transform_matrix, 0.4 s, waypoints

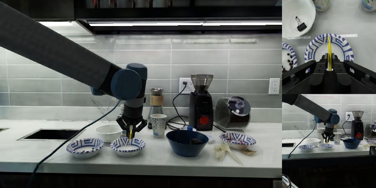R 641 172 79, 9 36 -93, 83 -54 -13, 8. Camera 340 -415 319, 51 85 -10, 86 -51 0
matrix: 0.547 0.832 0.093 0.641 0.761 -0.541 0.358 0.172 0.348 -0.125 -0.929 0.079; gripper: 0.008

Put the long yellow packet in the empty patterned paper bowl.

matrix: 0.552 0.828 0.099 0.641 0.756 -0.547 0.359 0.172 0.352 -0.123 -0.928 0.055; gripper: 0.000
